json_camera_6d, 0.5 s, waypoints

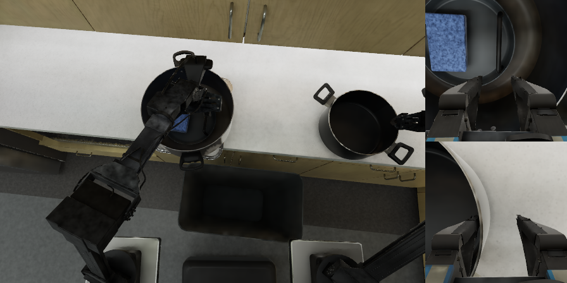R 681 -73 904, 1 -15 99, 100 0 -1, 45. L -42 -95 792, 11 10 99, 99 8 -12, 36. Camera 970, -3 -25 -97
{"right": {"position": [0.681, -0.073, 0.904], "rotation": [-0.002, -0.989, -0.148, 1.000, 0.000, -0.012], "gripper": 0.045}, "left": {"position": [-0.042, -0.095, 0.792], "rotation": [0.092, -0.992, 0.091, 0.990, 0.081, -0.120], "gripper": 0.036}}

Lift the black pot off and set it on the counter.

{"right": {"position": [0.670, -0.070, 0.876], "rotation": [-0.006, -0.988, -0.154, 1.000, -0.004, -0.015], "gripper": 0.045}, "left": {"position": [-0.037, -0.096, 0.815], "rotation": [0.099, -0.990, 0.097, 0.989, 0.088, -0.120], "gripper": 0.035}}
